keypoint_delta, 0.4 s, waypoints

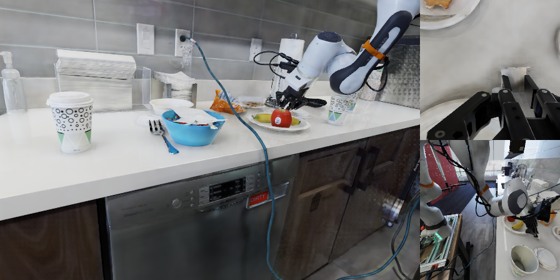R 330 220 1010, -13 84 52, 99 14 2, 21. Camera 247, 3 35 94, 100 -9 0

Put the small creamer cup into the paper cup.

R521421509527512487499510477
